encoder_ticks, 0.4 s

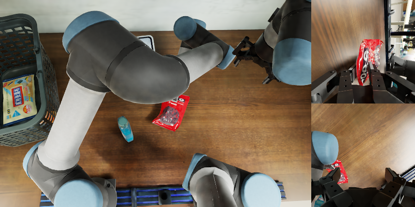R joints -203 -117 115 -89 -90 17, 332 -246 340, 1 -1 -100, -64 -77 0, 85. L joints -224 -47 81 -70 -111 75, 377 -59 71, -79 27 -54, -51 17 84, 19. Camera 19 57 894, 37 -4 -93, -4 -100 2
-263,719,3358,1035,1022,2239,85,-506,1516,2969,1255,782,2906,19

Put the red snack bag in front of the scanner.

-263,719,3358,1035,1022,2239,85,-506,1528,2975,1239,781,2906,3
